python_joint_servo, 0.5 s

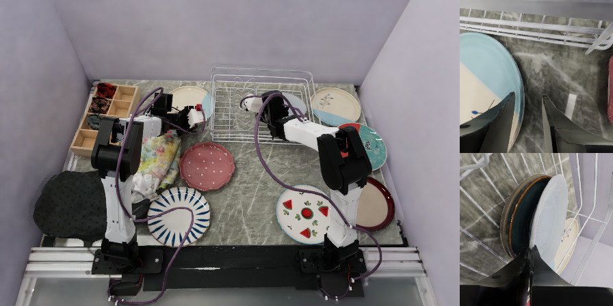R joints 23 118 77 0 22 -55, 517 -179 92, 80 -6 -59, 54 -34 77, 4. L joints -10 124 75 2 42 59, 492 131 36, 40 -75 -53, -91 -23 -35, 33. Camera -187 50 964, 51 -4 -86, -1 -100 4
right.servo_j([0.402, 2.067, 1.353, -0.003, 0.375, -0.966])
right.gripper.move(0.004)
left.servo_j([-0.178, 2.163, 1.317, 0.033, 0.728, 1.037])
left.gripper.move(0.033)

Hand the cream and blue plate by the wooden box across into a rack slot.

right.gripper.move(0.000)
left.servo_j([-0.168, 2.215, 1.341, 0.075, 0.714, 1.054])
left.gripper.move(0.032)
